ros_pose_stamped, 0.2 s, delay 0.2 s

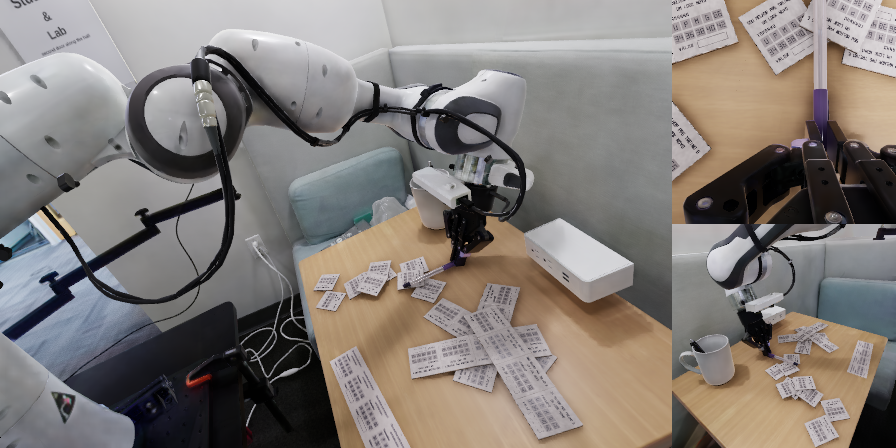R 637 133 15, -43 4 -90, 7 100 1, 11. Camera 379 -370 503, 11 87 -49, 87 -32 -37
pose: {position: {x: 0.6373, y: 0.1334, z: 0.0147}, orientation: {x: -0.031, y: -0.974, z: -0.012, w: 0.222}}
gripper: {position: 0.0109}

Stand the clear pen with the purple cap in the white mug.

pose: {position: {x: 0.6359, y: 0.1343, z: 0.0295}, orientation: {x: -0.030, y: -0.974, z: -0.009, w: 0.223}}
gripper: {position: 0.0000}
